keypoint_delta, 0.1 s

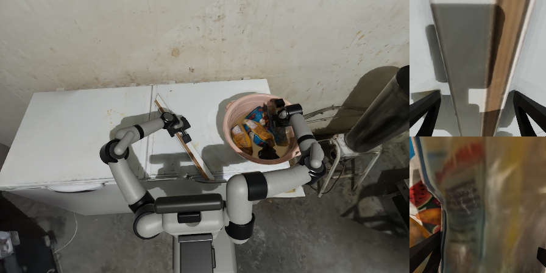R 369 986 618, -2 94 35, 99 -3 15, 76. L -175 1057 622, -12 97 20, -84 1 -54, 75. Camera 1073, -2 88 48, 100 2 0

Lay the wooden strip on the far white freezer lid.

R501501498542498506462500494 L500503500502500501495501496
